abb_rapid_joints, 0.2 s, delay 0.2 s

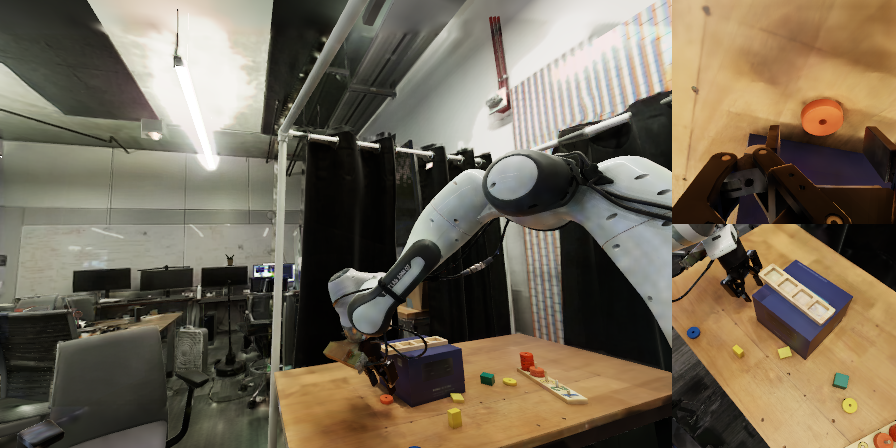R joints -2 26 19 -106 -38 122 117, 622 87 45, 7 -37 -93, 98 20 0, 60. Camera -67 520 395, 90 -41 14, -41 -91 -4
MoveAbsJ [-2.2,25.9,19.3,-106.4,-38.2,122.3,116.7], vmax, fine, tool0;
g_MoveTo 60.3;

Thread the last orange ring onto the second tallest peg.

MoveAbsJ [-1.4,26.0,18.5,-106.3,-39.1,122.0,117.7], vmax, fine, tool0;
